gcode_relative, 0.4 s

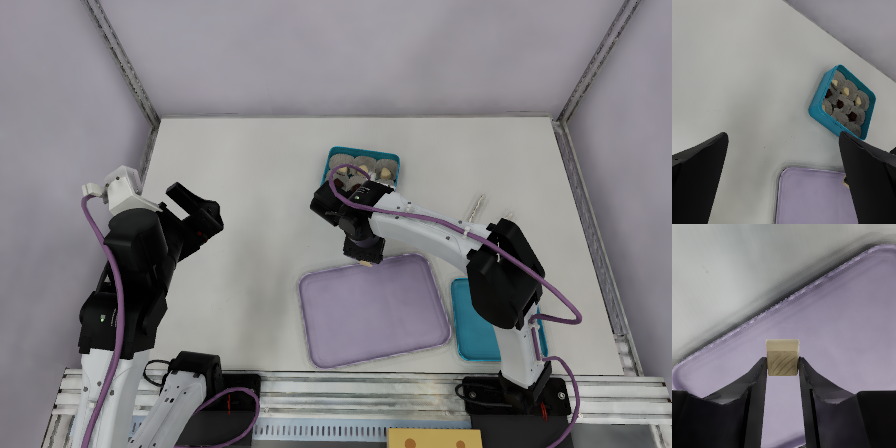R 267 -14 93, 33 -16 -93, -30 -95 6, 24. L 231 290 311, 92 10 -37, 27 -85 46, 86. Camera -160 18 965, 50 3 -86, 2 -100 -3

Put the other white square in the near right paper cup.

T1 G91 G1 X43.6 Y-12.7 Z8.7 A-0.8 B-0.1 C2.0 S13.7
